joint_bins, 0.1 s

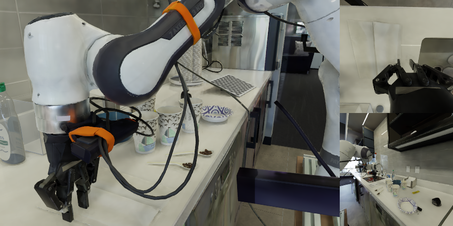R joints 25 35 22 -93 -16 125 54, 495 477 42, 0 0 -100, -1 100 0, 39. Camera 153 798 374, 39 -87 -31, -91 -41 0

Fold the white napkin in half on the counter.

128 128 128 126 128 129 128 115
